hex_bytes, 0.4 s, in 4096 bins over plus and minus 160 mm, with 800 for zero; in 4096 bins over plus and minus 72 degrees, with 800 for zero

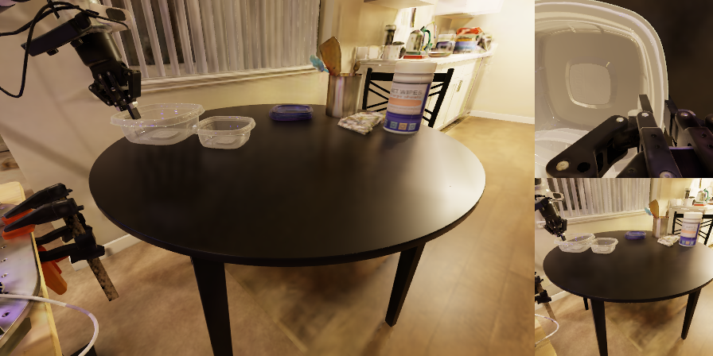R -321 125 559, 24 97 -6, -94 25 22, 15. Camera 248, -1 47 88, 100 2 0

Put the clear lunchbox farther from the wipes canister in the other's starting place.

92E6DBA0F8038027F7FFD
